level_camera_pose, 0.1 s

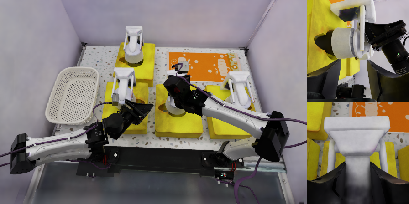R 109 690 458, 2 45 89, 100 -5 0, 41. L -28 688 340, 57 17 81, 28 -96 1, 48. Camera 893, -1 88 47, 100 1 0
R527673365502545589600495500041 L493672335557517581528404501048

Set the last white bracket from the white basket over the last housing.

R528671365501542591600501499000
